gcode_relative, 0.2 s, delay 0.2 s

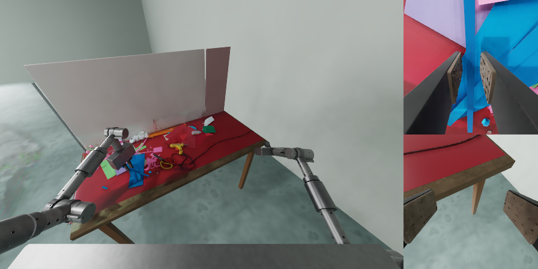R 730 -398 89, 73 1 -68, 1 -100 0, 78. L 638 478 26, 1 0 -100, 94 -35 1, 19. Base. Camera 80 -1 754, 78 1 -63, 0 -100 -1

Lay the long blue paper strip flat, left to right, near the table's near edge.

T2 G91 G1 X0.4 Y0.0 Z-2.7 A0.0 B0.0 C0.0 S18.9
